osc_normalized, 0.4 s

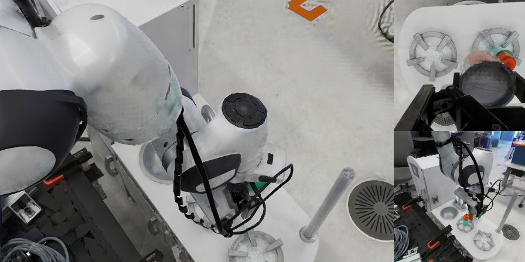R 564 -70 206, 0 1 -100, 0 100 1, 66. Camera 290 -349 1124, 29 43 -86, 83 -56 0

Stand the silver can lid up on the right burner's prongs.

[0.016, -0.202, -0.226, -0.003, 0.007, -0.101, 0.41]
